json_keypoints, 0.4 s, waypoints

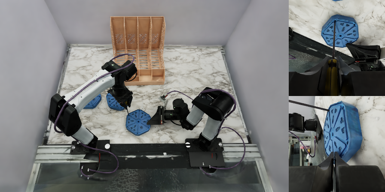R 127 -12 43, 13 94 -31, 30 -33 -89, 0. L 169 111 170, -1 -4 -100, 62 -78 3, 17. Camera -217 57 967, 48 -4 -88, -3 -100 3
{"right": {"points": [111.5, -125.4, 80.1, 123.6, -9.0, 51.8, 129.7, -15.7, 33.9]}, "left": {"points": [170.5, 116.3, 290.3, 180.5, 96.6, 170.9, 157.5, 125.6, 170.0]}}

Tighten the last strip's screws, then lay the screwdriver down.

{"right": {"points": [109.8, -125.3, 76.1, 122.3, -9.9, 44.1, 128.0, -17.2, 26.3]}, "left": {"points": [175.2, 118.7, 285.4, 171.4, 105.0, 165.8, 171.4, 125.4, 165.2]}}
